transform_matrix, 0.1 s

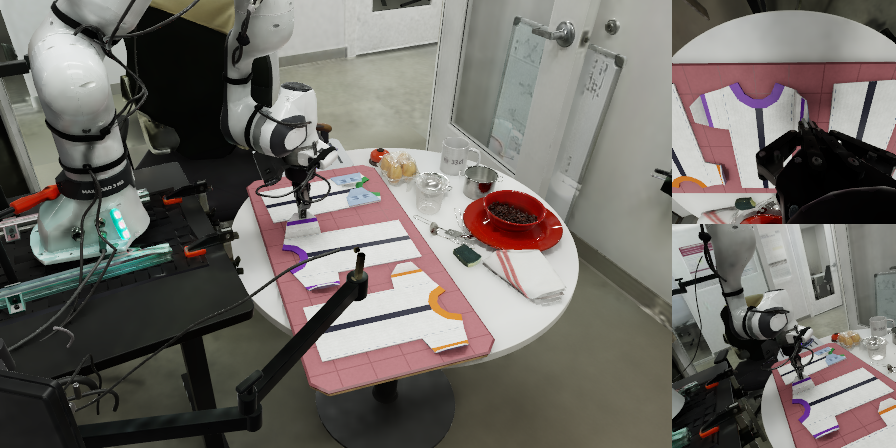R 438 35 85, 1 0 -100, 20 98 1, 4. Camera -33 -1011 894, 38 71 -59, 88 -47 0
matrix: -0.979 0.203 0.008 0.438 0.203 0.979 0.004 0.035 -0.007 0.006 -1.000 0.085; gripper: 0.004

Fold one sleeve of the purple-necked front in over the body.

matrix: -0.980 0.197 0.001 0.430 0.197 0.980 0.000 0.005 -0.001 0.000 -1.000 0.090; gripper: 0.000
